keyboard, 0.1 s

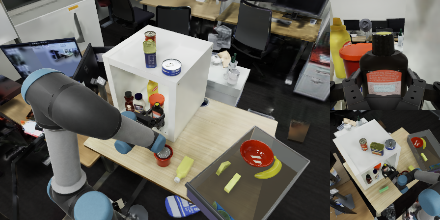R -44 844 809, 51 14 85, 85 1 -52, 65. Camera 975, 0 71 70, 100 0 0

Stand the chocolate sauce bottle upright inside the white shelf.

> r1 x34
